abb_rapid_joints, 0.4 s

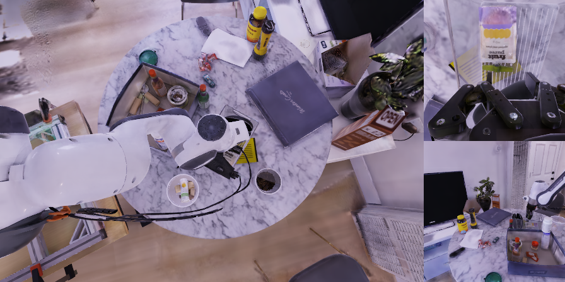R joints -39 39 24 -113 -29 158 -31, 630 -160 92, 18 -1 -98, -56 82 -11, 58. Camera 500 -288 942, 10 20 -98, 90 -44 0
MoveAbsJ [-39.2,38.8,23.6,-112.5,-29.4,157.9,-30.7], vmax, fine, tool0;
g_MoveTo 57.6;

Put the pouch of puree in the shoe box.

MoveAbsJ [-33.1,46.0,17.3,-108.0,-33.2,163.1,-25.9], vmax, fine, tool0;
g_MoveTo 57.3;
